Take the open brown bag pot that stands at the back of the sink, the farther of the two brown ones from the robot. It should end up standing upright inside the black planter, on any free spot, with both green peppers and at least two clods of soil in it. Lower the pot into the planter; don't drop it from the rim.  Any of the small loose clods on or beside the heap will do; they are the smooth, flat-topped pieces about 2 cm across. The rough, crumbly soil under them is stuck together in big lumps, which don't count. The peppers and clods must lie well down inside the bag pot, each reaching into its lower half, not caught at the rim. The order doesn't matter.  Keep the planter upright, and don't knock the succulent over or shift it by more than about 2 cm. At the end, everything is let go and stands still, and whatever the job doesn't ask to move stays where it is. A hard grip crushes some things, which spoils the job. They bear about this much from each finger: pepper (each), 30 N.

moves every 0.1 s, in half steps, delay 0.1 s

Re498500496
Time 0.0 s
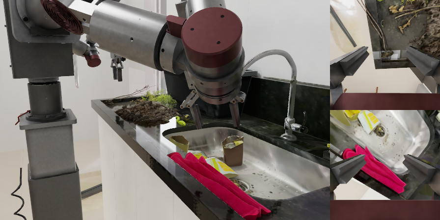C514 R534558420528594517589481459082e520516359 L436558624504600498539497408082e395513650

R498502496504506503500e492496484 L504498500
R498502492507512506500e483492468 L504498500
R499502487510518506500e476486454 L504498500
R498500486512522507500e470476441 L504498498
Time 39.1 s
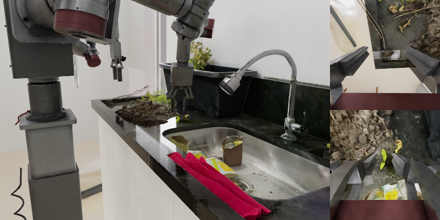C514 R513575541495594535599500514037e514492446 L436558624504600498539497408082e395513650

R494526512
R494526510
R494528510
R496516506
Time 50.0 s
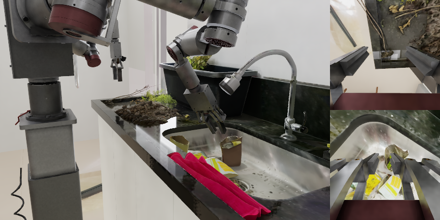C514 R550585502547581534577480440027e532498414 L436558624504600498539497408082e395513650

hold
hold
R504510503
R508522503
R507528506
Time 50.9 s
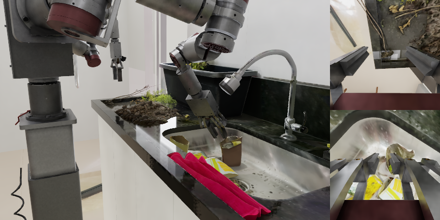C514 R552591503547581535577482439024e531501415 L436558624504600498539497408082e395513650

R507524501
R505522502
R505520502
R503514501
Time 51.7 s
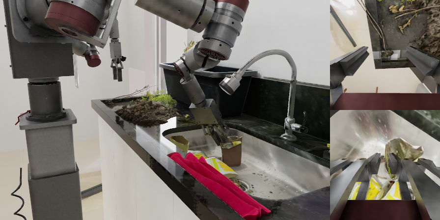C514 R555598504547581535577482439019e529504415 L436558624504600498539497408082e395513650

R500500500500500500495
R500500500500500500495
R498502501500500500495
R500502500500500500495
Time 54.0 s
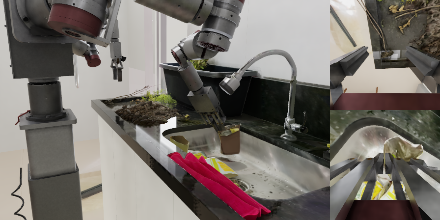C514 R553585510549581532576479438003e528499422 L436558624504600498539497408082e395513650

R411390593496504495500e435460619
R408406572496502495500e436460599
R434440542e454474562
R469474519e479488525
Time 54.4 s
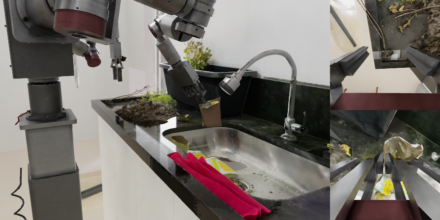C514 R537566526552580528573475436003e518492442 L436558624504600498539497408082e395513650

R494494505
hold
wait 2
R481494525503504501500e477502522
R434484575507508506500e426506564
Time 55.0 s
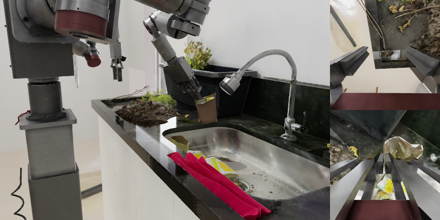C514 R534564528553580527572475435003e511491448 L436558624504600498539497408082e395513650

R385484598509508509500e387506584
R387494571504504509500e400504565
R438500529e452502529
R481502507
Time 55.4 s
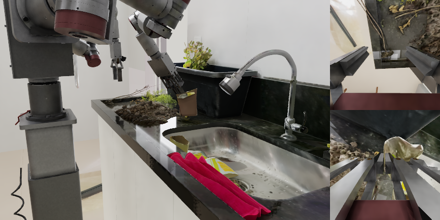C514 R517561543550581529570482431003e498492458 L436558624504600498539497408082e395513650

hold
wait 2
R500512500
R501524502502502499500
R500528500
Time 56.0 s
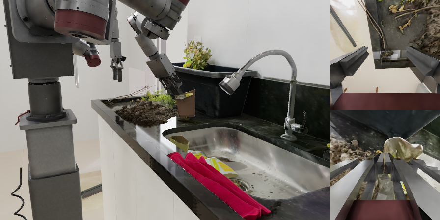C514 R516562543550581529570482431003e496493459 L436558624504600498539497408082e395513650

R500524500
R500520500
R500516500
R500508500500500500526
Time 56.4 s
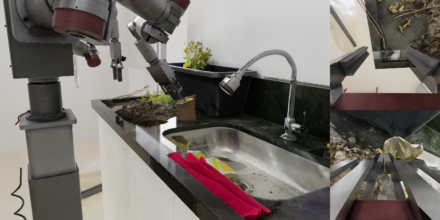C514 R516567543551581529569482430003e496495458 L436558624504600498539497408082e395513650

R498502501500500500526
R498500501500500500517
hold
hold
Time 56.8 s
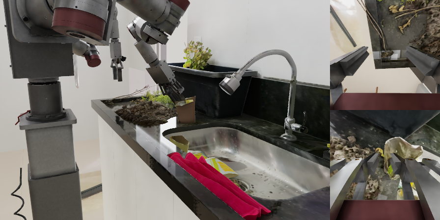C514 R516568543551581529569481430028e496495458 L436558624504600498539497408082e395513650

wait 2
R496488500
R492478497
R492474497
R490474498
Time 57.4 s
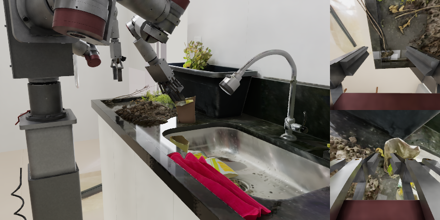C514 R515566542551581529569481430028e496495459 L436558624504600498539497408082e395513650

R490472498
R495482498
R496482500
R492476497
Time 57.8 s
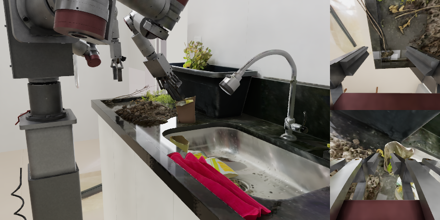C514 R514561542551581529569481430028e496492459 L436558624504600498539497408082e395513650

R490474498
R490474498
R490472498
R493482499
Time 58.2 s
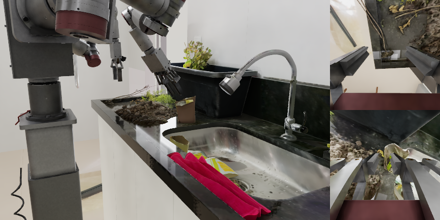C514 R512555541551581529569481430028e495490460 L436558624504600498539497408082e395513650

R498494501
hold
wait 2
R501500493499500503500e505500497
R508504470496504511500e524502486
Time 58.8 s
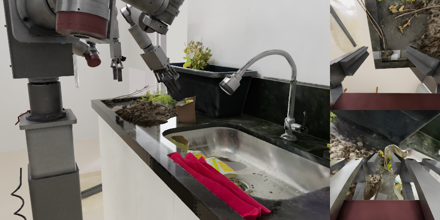C514 R511554541550581529569482430028e496489459 L436558624504600498539497408082e395513650

R517506443494510520500e549504473
R524500420492514530500e568504457
R528490400491514533500e581506442
R534480384493514532500e586506429
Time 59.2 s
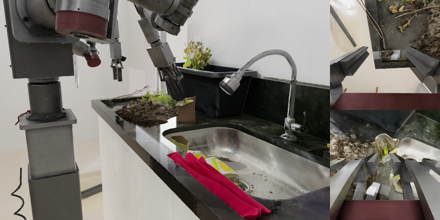C514 R513554528537590522567490426028e506489453 L436558624504600498539497408082e395513650

R538470374494510529500e587504417
R541464372493508523500e578500412
R539462376495506518500e566498416
R535466386497504512500e554498422
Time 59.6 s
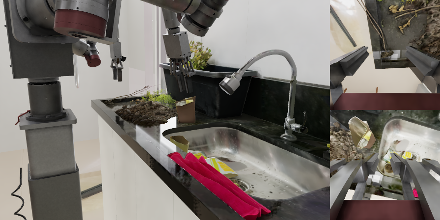C514 R519547503520597516564500423028e522490438 L436558624504600498539497408082e395513650

R528476409496502506500e537496438
R518486445e521496464
R509494478e507498486
R504500494
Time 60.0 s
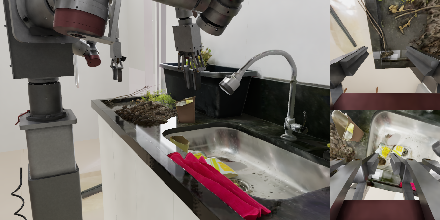C514 R524542488516598514563501423028e529489426 L436558624504600498539497408082e395513650

hold
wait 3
L508502494e507502497
L532510474496494500500e526506485
L560518445494488501500e553510471
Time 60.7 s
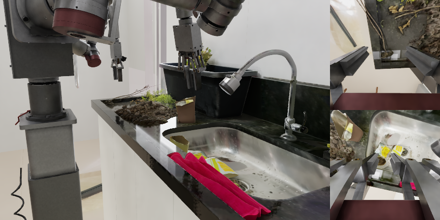C514 R524542487516598514563501423028e530489426 L438558623504600498541496409082e397513649

L586524420494484501500e579510452
L608526396495484498500e596506432
L623524376500482496500e608498414
L629520362506482493500e613488393
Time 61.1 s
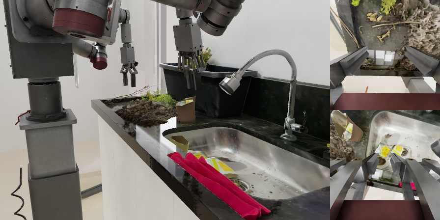C514 R524542487516598514563501423028e530489426 L460565602505600495555493417082e415514635

L630514354512482488500e608478378
L631504352517484481500e598466365
L626488354520488473500e582458360
L617472359520488466500e562454360
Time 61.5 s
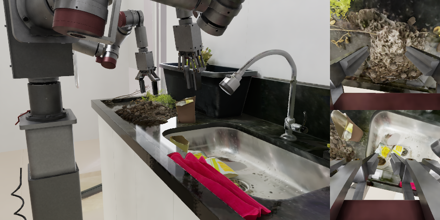C514 R524542487516598514563501423028e530489426 L487567573517598509567495426082e435508610

L604462365520492462500e542454365
L590452382516496459500e525458380
L570448401513500463500e512464404
L551456425509500472500e504472425
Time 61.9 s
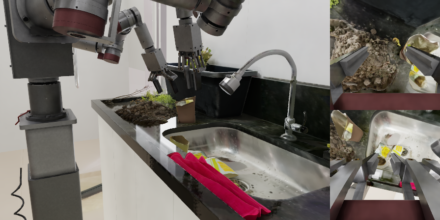C514 R524542487516598514563501423028e530489426 L505560552540589521569486429082e442501588

L529470453505500482500e500482453
L510488480502500495500e500492480
L503496496
hold
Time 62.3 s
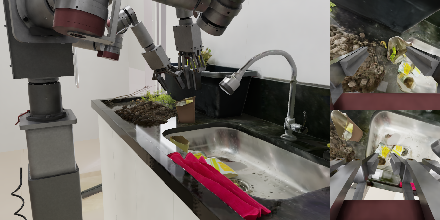C514 R524542487516598514563501423028e530489426 L511555544549584524568481429082e443498579

hold
hold
L500500500500500500460
L500500500500500500460
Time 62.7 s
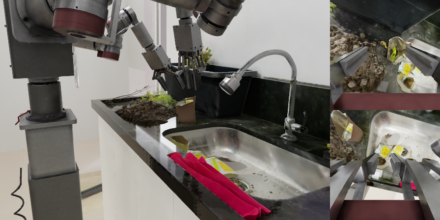C514 R524542487516598514563501423028e530489426 L511555544549584524568481429077e443498579

L500500500500500500460
L500500500500502500475
L502500499499502498490
hold
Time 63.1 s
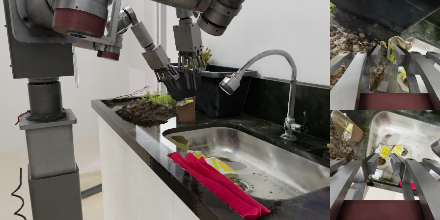C514 R524542487516598514563501423028e530489426 L511555544549584524567481428029e443498578

hold
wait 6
L501512497503496501500
L504522494503494501500
L505526491500496500500
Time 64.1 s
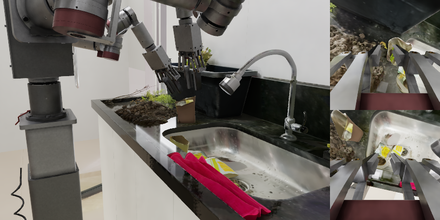C514 R524542487516598514563501423028e530489426 L512556544549583525568481429028e443498578

L505522491500496500500e501488493
L505524497500498500495e504484498
L510522502502500499495
L510524502500500500495
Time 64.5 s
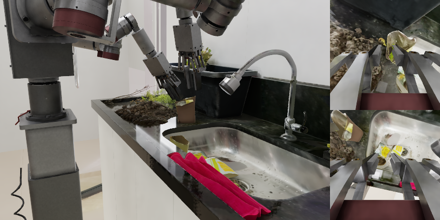C514 R524542487516598514563501423028e530489426 L512561542549583526569481430026e442497575

L507524501
L505522502
L505520502e503488501
L505514502e505482502
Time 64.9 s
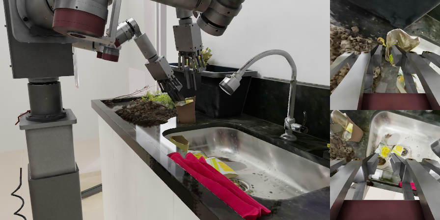C514 R524542487516598514563501423028e530489426 L514566542548584525569481431023e442498575

L506508504502500499495
L503508501500500500495
L502506499500500500495
L500502500500500500495
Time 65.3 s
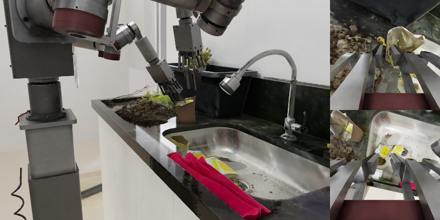C514 R524542487516598514563501423028e530489426 L515568542549583526569481430018e443497576

L500500500500500500495
L500500500500500500495
L500500500500500500495
L500500500500500500495
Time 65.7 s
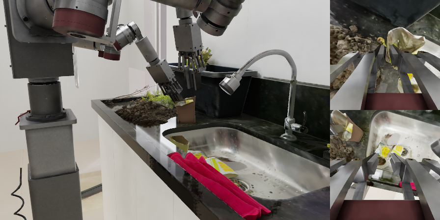C514 R524542487516598514563501423028e530489426 L515568542549583526569481431011e443497576

L500500500500500500495
L500500500500500500495
hold
hold
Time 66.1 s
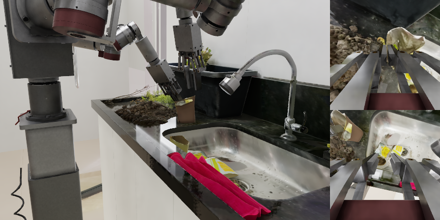C514 R524542487516598514563501423028e530489426 L515568542549583526569481431003e443497576

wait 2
L500488500500500500507
L500476500
L500472500e507466501
L502470499e508462503
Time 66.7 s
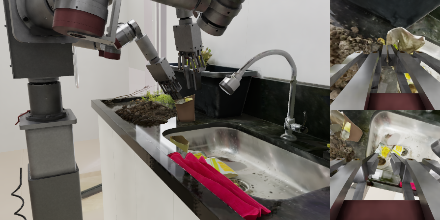C514 R524542487516598514563501423028e530489426 L515566542548584526570481431003e443495576

L504468503
L503482501
L502496499
L500500500
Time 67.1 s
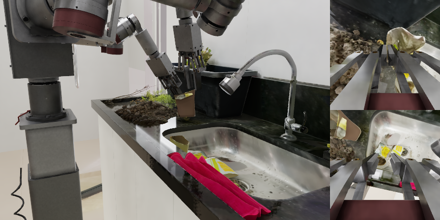C514 R524542487516598514563501423028e530489426 L515561542549583526569481431003e444490576

hold
L504486500503502501500e502490499
L516450497506510499500e504466494
L530404493509518496500e505436496
L537366489513524494500e500414491
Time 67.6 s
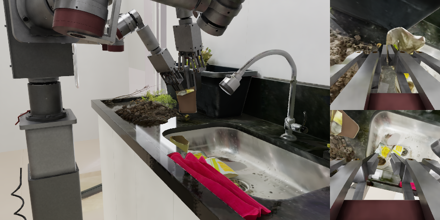C514 R524542487516598514563501423028e530489426 L517555543550583526566484426003e444485576

L534344484516528492500e495400485
L525340477516528492500e488398484
L513350476514526493500e482406484
L506378480512522492500e481426487
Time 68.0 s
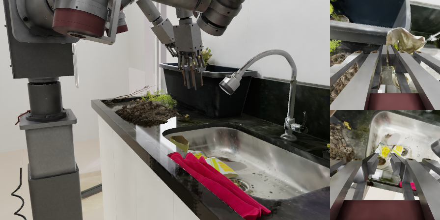C514 R524542487516598514563501423028e530489426 L523525539558578524548491413003e443467574

L502422486506514495500e485454492
L499468494e493480494
L499494498
hold
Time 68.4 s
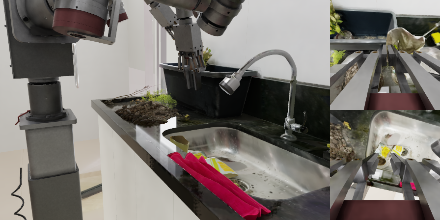C514 R524542487516598514563501423028e530489426 L524511536562576522540494408003e441458573

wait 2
L533500529492496502500e505502520
L604496604475490503500e513508569
L650488681465484497500e514514609
L622490679470482492500e508516598
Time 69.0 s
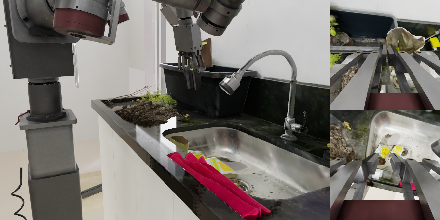C514 R524542487516598514563501423028e530489426 L542509554561578513543481412003e442459580

L553496594487490495500e502508550
L508502523
hold
hold
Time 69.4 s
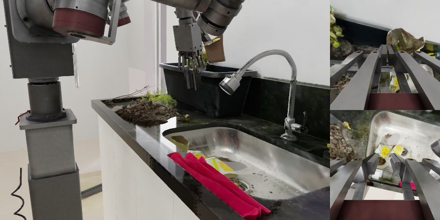C514 R524542487516598514563501423028e530489426 L549509567562577512547475415003e443460590

hold
L505522506499502503500e501506506
L517574527501510506500e504522522
L526634556501520513500e506544541
L528672587500520513500e505558553
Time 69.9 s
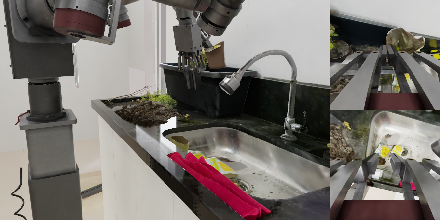C514 R524542487516598514563501423028e530489426 L551519569561579508541477412003e443464593

L518682604499514512500e501562555
L507654603500510509500e498556547
L499602573e497538532
L497542532e497514517
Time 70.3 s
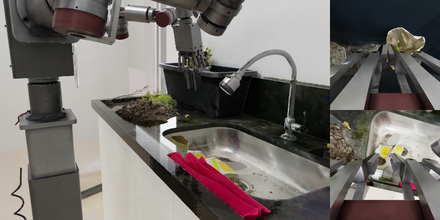C514 R524542487516598514563501423028e530489426 L555552588555583501532480407003e444474602

L499510507
hold
hold
hold
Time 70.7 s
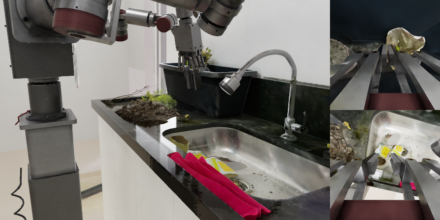C514 R524542487516598514563501423028e530489426 L554556591555584502533480408003e444477603

hold
L504512503
L506522504
L505528502500502500500
L504530500
L506530504
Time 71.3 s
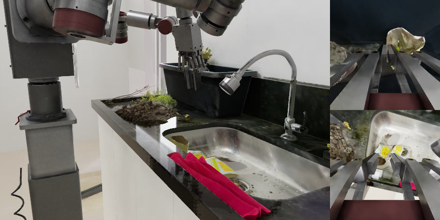C514 R524542487516598514563501423028e530489426 L556559593555583502532480407003e444479601

L503520501
L501514497e499508498
L503512501
L502510499500500500525e500506500
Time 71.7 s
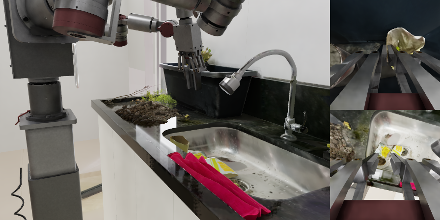C514 R524542487516598514563501423028e530489426 L557563593555583501532480407003e444482599

L499504498500500500525
L499500498500500500516e498500510
hold
hold
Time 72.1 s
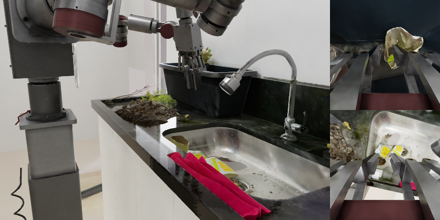C514 R524542487516598514563501423028e530489426 L557563592556583501532480407027e445483598

hold
hold
L496488502
L493478503
L492472506
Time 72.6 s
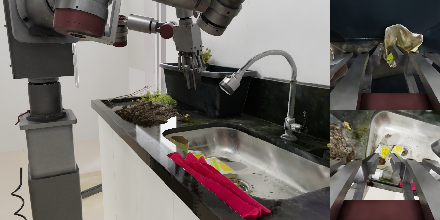C514 R524542487516598514563501423028e530489426 L556563591555584501531480407027e444482599

L493468508
L494476507
L496476506
L493474503
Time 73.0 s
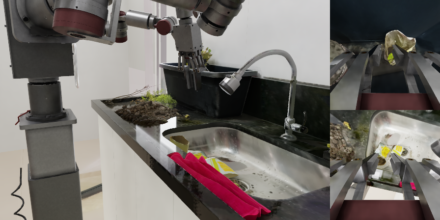C514 R524542487516598514563501423028e530489426 L554558592555584501531480407027e443477605

L491470504
L492470506
L495478504
L499490503
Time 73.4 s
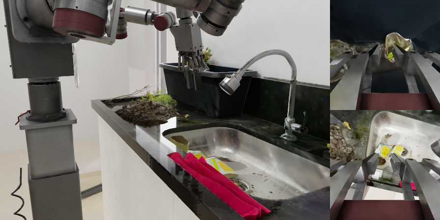C514 R524542487516598514563501423028e530489426 L552553593555584501531480407027e442473608

L501496502
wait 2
L496488495e498490505
L482460486e493470512
L467426478503502501500e484444518
